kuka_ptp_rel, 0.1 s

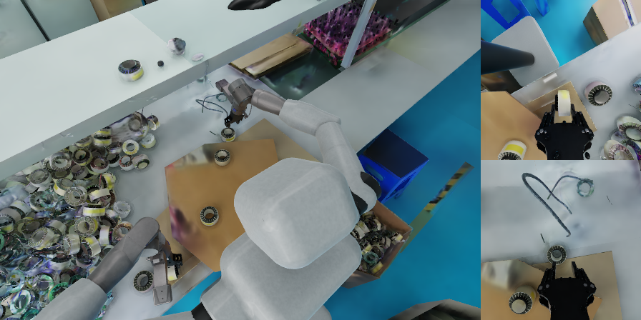R joints 70 38 -69 -60 123 60 -57, 595 -309 94, 29 -3 -96, -13 -99 -1, 39. L joints -97 61 120 -124 32 -51 -60, 251 224 56, -7 4 -100, 45 89 1, 38. Camera -50 166 1032, 42 -34 -84, -63 -78 0

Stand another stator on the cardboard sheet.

R: PTP_REL {A1 -0.33, A2 -0.45, A3 -0.22, A4 0.73, A5 -1.42, A6 -0.26, A7 1.55}
R: GRIP(40.1)
L: GRIP(0.0)
